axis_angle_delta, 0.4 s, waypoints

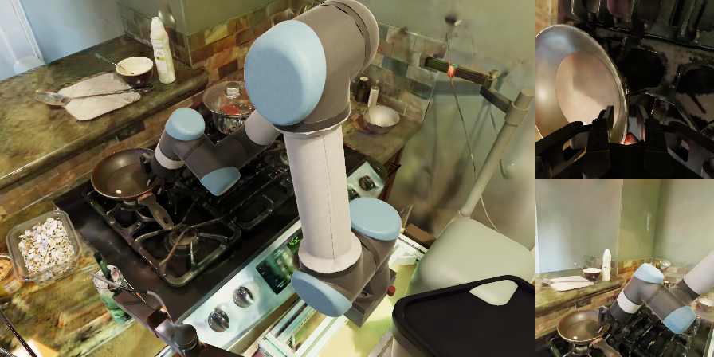R -193 523 306, -13 48 -87, 22 -84 -50, 27. Camera -534 -210 1052, 52 50 -69, 69 -72 0

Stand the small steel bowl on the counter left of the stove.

position: 0.6 -1.5 4.0; gripper: 2.8
